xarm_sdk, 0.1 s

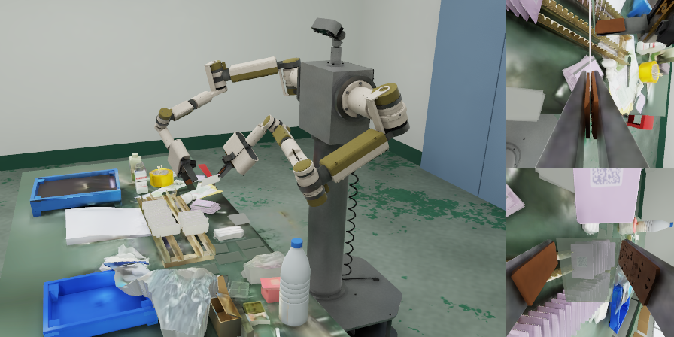R 545 -115 154, -25 75 -61, -2 62 78, 62. L 429 -98 183, 50 -40 -77, 20 -81 55, 1. Camera 941 1678 880, -32 -88 -34, -94 34 0
right.set_servo_cartesian([544.9, -115.2, 153.7, 127.7, -8.1, -167.8])
right.set_gripper_position(626)
left.set_servo_cartesian([429.4, -97.9, 183.1, 144.5, -19.1, 27.2])
left.set_gripper_position(6)

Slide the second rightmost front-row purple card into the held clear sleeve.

right.set_servo_cartesian([536.4, -110.1, 151.8, 127.9, -7.9, -167.8])
right.set_gripper_position(513)
left.set_servo_cartesian([413.9, -113.3, 191.5, 141.2, -16.3, 30.1])
left.set_gripper_position(0)
